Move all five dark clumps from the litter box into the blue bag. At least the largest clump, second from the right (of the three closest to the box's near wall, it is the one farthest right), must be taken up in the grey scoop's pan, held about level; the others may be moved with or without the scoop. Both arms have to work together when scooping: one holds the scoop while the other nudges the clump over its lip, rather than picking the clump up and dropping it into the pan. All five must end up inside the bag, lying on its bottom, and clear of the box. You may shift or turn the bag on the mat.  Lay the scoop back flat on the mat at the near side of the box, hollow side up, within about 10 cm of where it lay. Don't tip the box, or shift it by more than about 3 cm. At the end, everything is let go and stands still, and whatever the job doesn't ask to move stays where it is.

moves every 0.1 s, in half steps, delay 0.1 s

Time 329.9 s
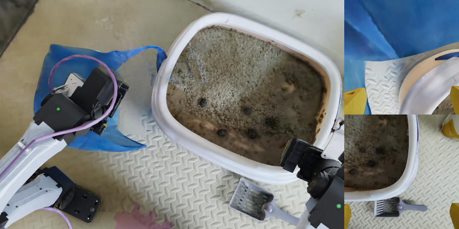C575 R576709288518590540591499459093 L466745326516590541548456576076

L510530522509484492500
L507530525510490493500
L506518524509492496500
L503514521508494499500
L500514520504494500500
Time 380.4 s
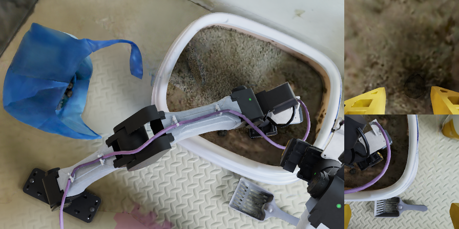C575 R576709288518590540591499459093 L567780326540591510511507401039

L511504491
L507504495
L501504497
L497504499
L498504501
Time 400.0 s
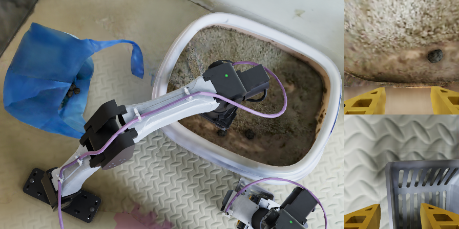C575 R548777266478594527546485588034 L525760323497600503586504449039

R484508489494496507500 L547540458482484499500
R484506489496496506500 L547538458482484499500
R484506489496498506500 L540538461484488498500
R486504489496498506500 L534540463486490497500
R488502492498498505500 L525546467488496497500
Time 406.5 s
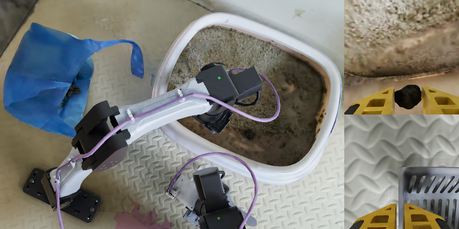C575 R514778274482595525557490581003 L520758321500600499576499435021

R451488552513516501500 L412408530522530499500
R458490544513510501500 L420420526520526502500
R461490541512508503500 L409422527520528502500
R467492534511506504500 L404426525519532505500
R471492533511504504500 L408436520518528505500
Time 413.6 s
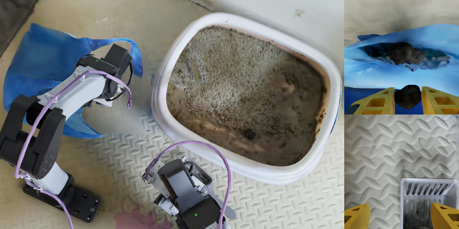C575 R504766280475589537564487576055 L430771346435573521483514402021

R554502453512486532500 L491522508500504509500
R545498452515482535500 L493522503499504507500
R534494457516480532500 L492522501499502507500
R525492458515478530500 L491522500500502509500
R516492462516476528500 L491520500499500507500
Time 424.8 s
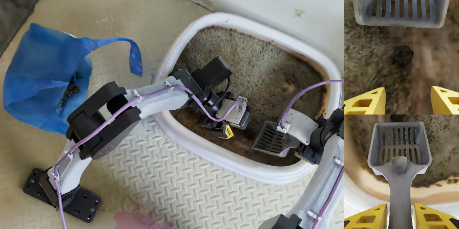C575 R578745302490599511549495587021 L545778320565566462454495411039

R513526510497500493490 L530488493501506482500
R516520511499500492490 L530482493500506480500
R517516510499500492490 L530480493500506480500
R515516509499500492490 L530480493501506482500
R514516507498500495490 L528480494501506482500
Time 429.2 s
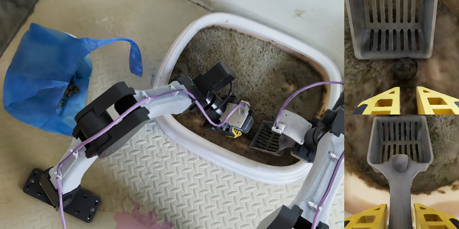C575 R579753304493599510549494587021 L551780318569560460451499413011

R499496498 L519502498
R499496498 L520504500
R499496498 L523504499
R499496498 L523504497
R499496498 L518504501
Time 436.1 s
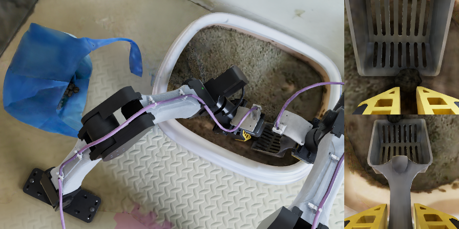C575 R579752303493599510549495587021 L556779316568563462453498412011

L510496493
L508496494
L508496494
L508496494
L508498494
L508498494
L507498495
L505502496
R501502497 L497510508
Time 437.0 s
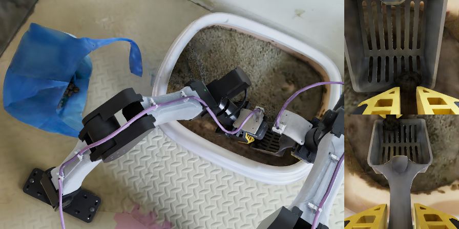C575 R578752304492599511548494587021 L559777312568560458449499414011

R508502492495502498490 L487516534502488504500
R508504492494502496490 L484516538502488504500
R508502492494502496490 L486516532502490505500
R510502489493502494490 L487518525501490506500
R511502486493502494490 L489516516501492506500
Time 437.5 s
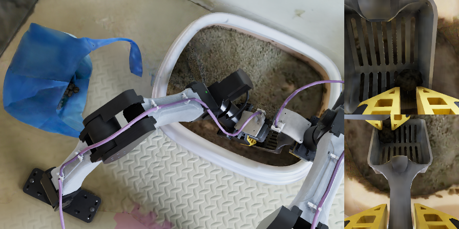C575 R577752305491599513548493587021 L559776313569559459449499414011

R510502487493502494490 L492516506501496506500
R510502487493502494490 L496512502
R510502489494502496490 L499506503
R507502490495502498490 L500504500
R503500492
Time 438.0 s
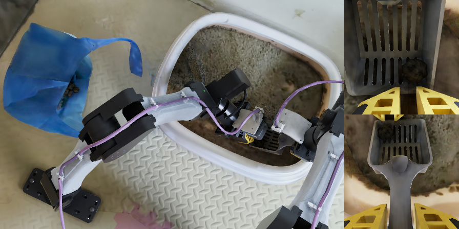C575 R578753304492599511548494587021 L558778314569561460451499413011

R499500494
R500500496
R500500496
hold
L505498496
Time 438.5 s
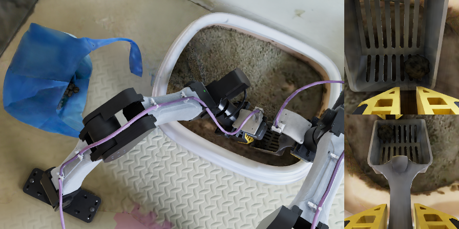C575 R578753304493599510549494587021 L558778314569561460451499413011

L510498493
L511498495
L512496497
L512490497
L513486499
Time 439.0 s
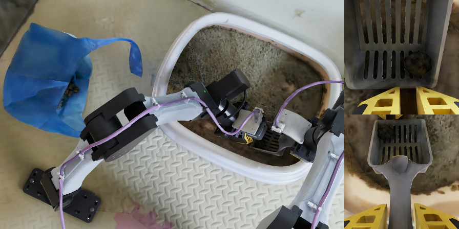C575 R578753304493599510549495587021 L557780314568562460452497413011

L512486497
L512486497
L510488498
L507492497
L502496499
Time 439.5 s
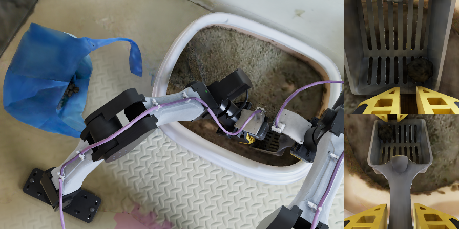C575 R578753304493599510549495587021 L559778314569561460451499413011

hold
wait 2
R497490497502498504490 L497492497
R496480495502496510490 L495482498499500503500
R504472494511494519490 L495466498
R515468495518494527490 L497448499
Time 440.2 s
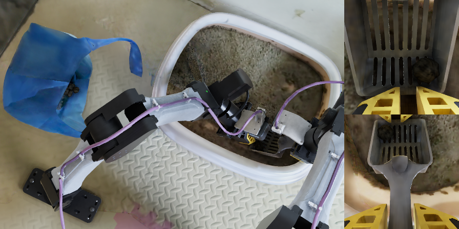C575 R578752303491599508548497588021 L559778314568562460451497413011

R514470498523496532490 L496434502
R507472501525498533490 L495420502
R492474508524498529490 L477410517503490497500
R483472512522500525490 L459402531504484498500
R479470516521500523490 L440402543503476501500
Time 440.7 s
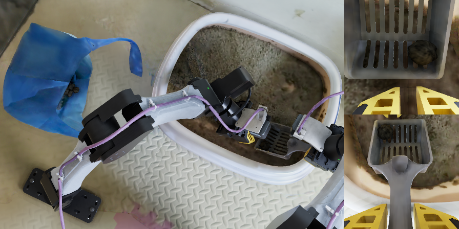C575 R583748300477596516551498586021 L558773314566563460452494412011

R477470517522502521490 L423418549501472506500
R479474516520502520490 L417440545498472510500
R478476514520504520490 L416448539497472512500
R475474513519506518490 L415448535497472512500
R475474513519506518490 L416444532498472510500
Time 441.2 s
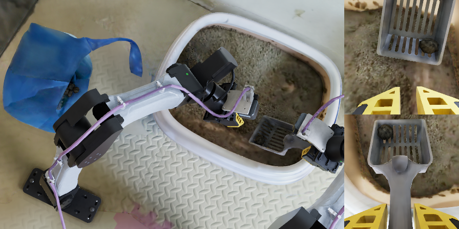C575 R581746301468592522552497585021 L547760323569566471467493406011

R473474512519508518490 L412442534500470509500
R469474509519508518490 L411442532499468512500
R467474505517510519490 L409446531499466512500
R465472504518512516490 L408448529499466512500
R466468506520512515490 L403452527497466512500
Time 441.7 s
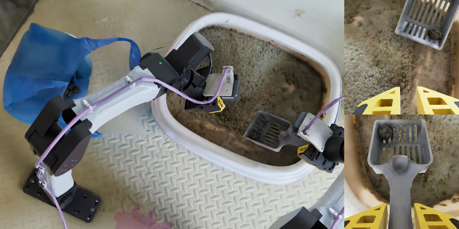C575 R578745302461588527554498584021 L533750330570570483485491401011

R466464508521512513490 L403452527497464512500
R474464511519510509490 L424466516498474510500
R475468513519512509490 L422468512498474510500
R473470512519512509490 L419468514499472512500
R468470512522512510490 L407460521499466512500
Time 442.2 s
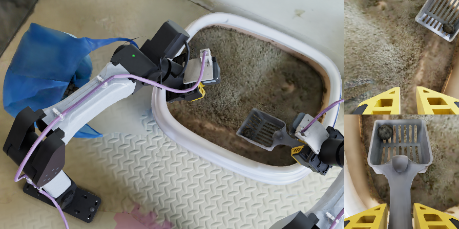C575 R574744301457585530558501581021 L520743336568573495503490401011

R476468515521510508490 L426464515500474509500
R475466518523510507490 L427462512501474508500
R471468519523510507490 L424458516500472509500
R465468515522510510490 L414446522501468508500
R465466515522510510490 L406432530505464507500
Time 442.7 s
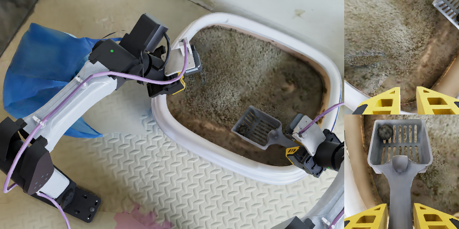C575 R570743301454582535563502578021 L505739341561579505524487404011

R466466517524510509490 L407426527507464506500
R464468518524510509490 L410430524506464508500
R462468519524510509490 L409434522504464509500
R463468520524510509490 L408438520504464509500
R463466520525510511490 L406440519504464509500
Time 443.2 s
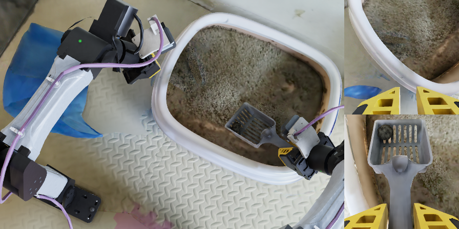C575 R566742301453579539566502575021 L491730348555582517543490410011

R463466520523510512490 L405438517504464509500
R463466520523510512490 L407436517504464509500
R462466519525510511490 L409438516504466509500
R464468518524510509490 L412444514504466509500
R468468516524508509490 L419452514502468510500
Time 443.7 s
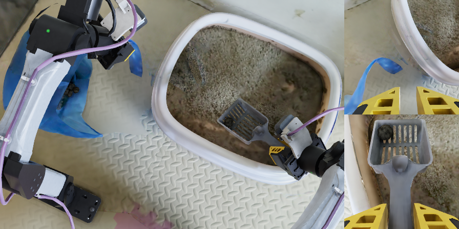C575 R561741301451575544570504571021 L475720354546584529562493422011

R471468519523506507490 L430462511501472508500
R475470518521506508490 L441470510500478509500
R477470517520504506490 L455486507499482507500
R478470514520504506490 L462490508498486505500
R479470511521502504490 L466490508500488504500
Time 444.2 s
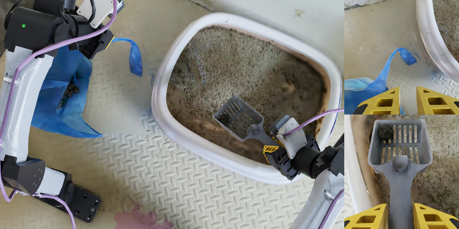C575 R558740302450572547572505569021 L465712357538585536573496431011

R479472511521502504490 L470486511502488504500
R481472511519500505490 L474486509503490503500
R481472511519500505490 L474486509503490503500
R481474511519500503490 L474486509503490503500
R481474511519500503490 L474486511503490503500
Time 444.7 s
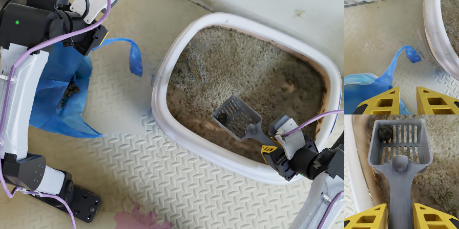C575 R557740302450571549573505568021 L461711359536586538576497435011

R481474511519500503490 L477490508503492503500
R483472512520500502490 L481492506503492503500
R485474511519500503490 L484494503503494503500
R485474511519500503490 L486494504503494501500
R486474513519500503490 L488494503
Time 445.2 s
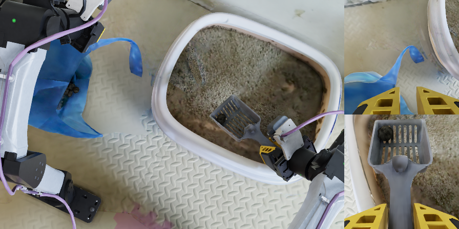C575 R556740302450571549573505568021 L460710360534586539577498436011

R490476511518500501490 L488494503
R493482510512498501490 L490494502
R498492505507500501490 L492494501
L496494500
L497494499
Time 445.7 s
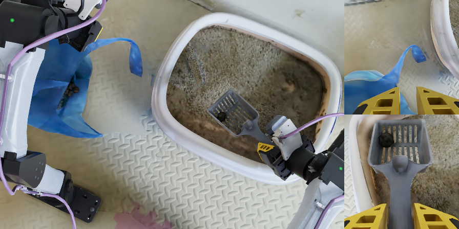C575 R554737303449566554573501568021 L458710360533586540579498438011

L499494498
L499494498
L499494498
L499494498
L501494497
L501496497
L501496497
L501496497
L501496497
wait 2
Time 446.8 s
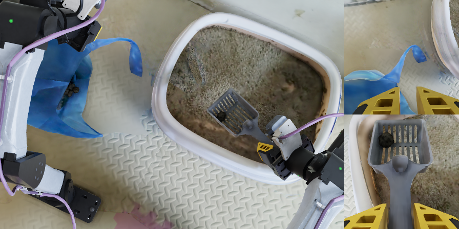C575 R554737303449566555573501568021 L458709360533585540579499438011

hold
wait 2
R484496507501504497490
R466490517504508494490
R442482521506508489490
R432476525507510486490
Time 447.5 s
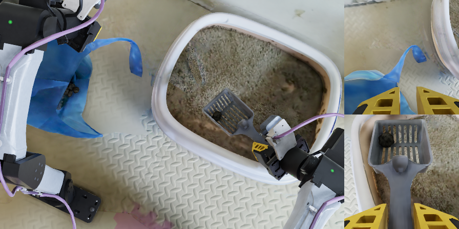C575 R549736303449566555573499568021 L458709360533585541579499438011

R438478527507512486490
R441484530508516488490
R442486532509516485490
R440486533511518484490
R466484532510518487490
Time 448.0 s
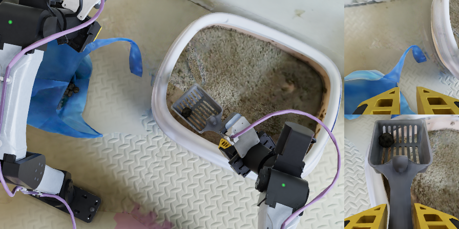C575 R531733305454568557572490569021 L458709360533585541579499438011

R468488536511518486490
R460490539512518484490
R441492539515514480490
R461486537515514485490
R468486542518518486490
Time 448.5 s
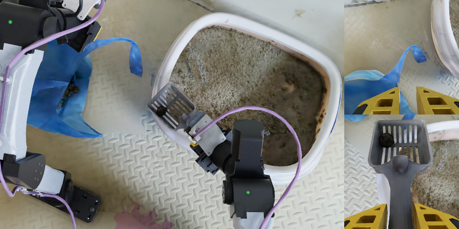C575 R516733306459570558570483570021 L458709360533585541579499438011

R463492545519518483490
R440496543518514481490
R455496542517514484490
R463502549515516485490
R454506550515516485490
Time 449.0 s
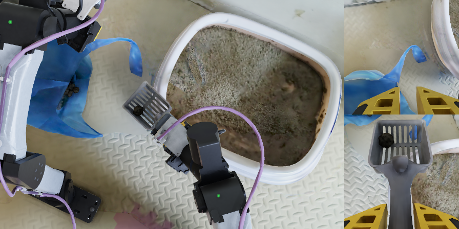C575 R503734307464570561567474570021 L458709360533585541579499438011

R440510552516514482490
R448500547516512486490
R451492552520514487490
R443484555523514488490
R441480559523514488490
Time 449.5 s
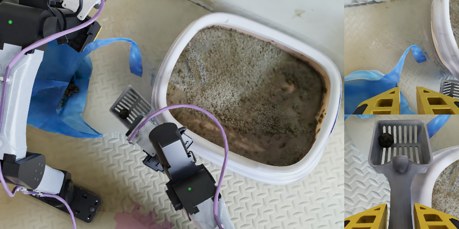C575 R492741308472575560563467571021 L458709360533585541579499438011

R429482557523512488490
R429482557523512488490
R443480555523514492490
R441482554523512492490
R436484554522514490490
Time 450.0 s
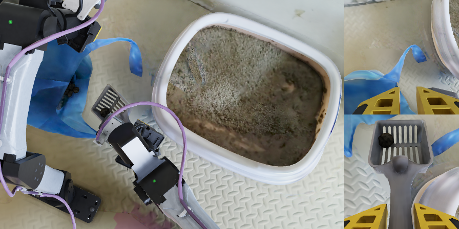C575 R478746310478576561557459571021 L458709360533585540579499438011

R426486554522512490490
R422490552522510490490
R434492559524508485490
R442490571528504479490
R451486587534498474490
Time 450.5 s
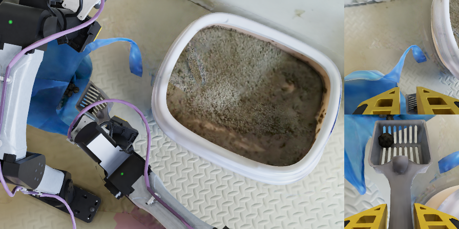C575 R464749315485575565551450570021 L458709360533585541579499438011

R459484596539492470490
R471482602543488468490
R474478605546484465490
R480474585539490474490
R486470583541490473490
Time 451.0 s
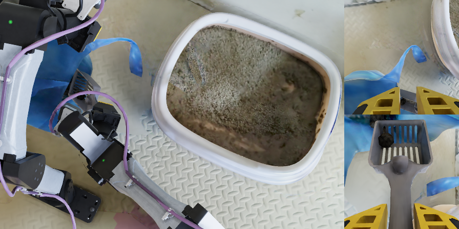C575 R458752325488569572534435568021 L458709360533585541579499438011

R490470583544490472490
R490472581549486468490
R492476576551482467490
R498484564549482463490
R502492556546482460490
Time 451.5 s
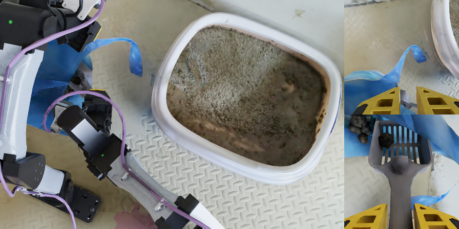C575 R455750333486554583510417555021 L458709360533585541579499438011

R504498553543480459490
R502498549543480457490
R502494549541478458490
R498492546538476457490
R499494542533478461490
